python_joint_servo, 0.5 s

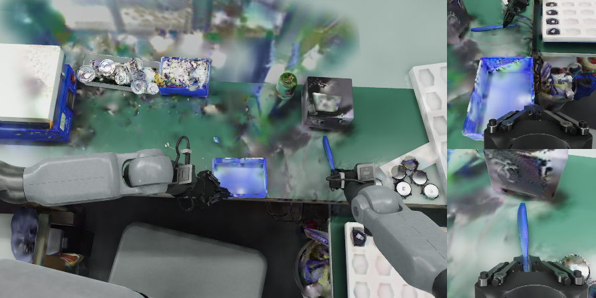R joints 22 24 -104 88 93 -10 3, 504 -372 11, 47 18 -87, 36 -93 0, 11. L joints 19 -57 51 -101 -36 42 12, 358 -105 68, 14 -63 -77, -97 -23 1, 2. Camera 132 -136 1184, 30 7 -95, 23 -97 0
right.servo_j([0.380, 0.420, -1.809, 1.530, 1.617, -0.168, 0.060])
right.gripper.move(0.011)
left.servo_j([0.326, -0.995, 0.888, -1.756, -0.624, 0.727, 0.205])
left.gripper.move(0.002)

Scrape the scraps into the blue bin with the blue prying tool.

right.servo_j([0.377, 0.422, -1.809, 1.527, 1.611, -0.166, 0.053])
right.gripper.move(0.000)
left.servo_j([0.343, -1.010, 1.145, -1.922, -0.759, 0.706, -0.149])
left.gripper.move(0.000)
